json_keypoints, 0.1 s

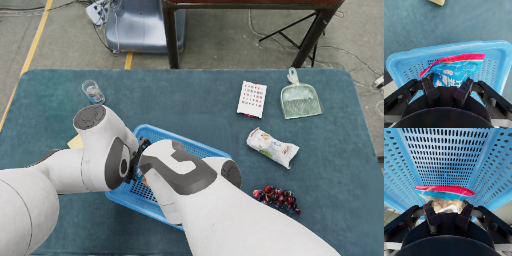R 403 85 93, 16 56 -82, -96 29 0, 68. L 431 151 89, -6 -15 -99, 89 -46 1, 72. Camera 236 -21 862, 40 2 -92, 4 -100 -1
{"right": {"points": [383.0, 18.6, 190.6, 444.8, 72.7, 92.7, 360.4, 97.8, 92.9]}, "left": {"points": [438.4, 168.6, 207.6, 471.5, 129.6, 89.7, 389.8, 171.4, 88.7]}}

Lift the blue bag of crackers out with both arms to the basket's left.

{"right": {"points": [375.8, 18.4, 263.5, 438.6, 73.1, 166.6, 354.5, 99.1, 166.7]}, "left": {"points": [427.4, 156.7, 281.7, 460.2, 119.6, 163.2, 378.0, 160.2, 163.2]}}
